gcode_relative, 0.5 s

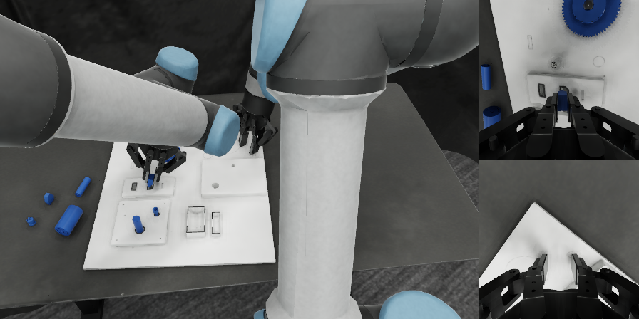R 558 -124 27, -12 19 -97, -83 -56 -1, 30. L 466 113 51, -9 32 -94, -11 -94 -31, 11. Camera -130 2 726, 67 -10 -74, -15 -99 0

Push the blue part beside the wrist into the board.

T1 G91 G1 X0.0 Y0.0 Z0.0 A0.0 B0.0 C0.0 S30.4
T2 G91 G1 X2.6 Y-1.8 Z-0.8 A0.0 B0.0 C0.0 S0.0
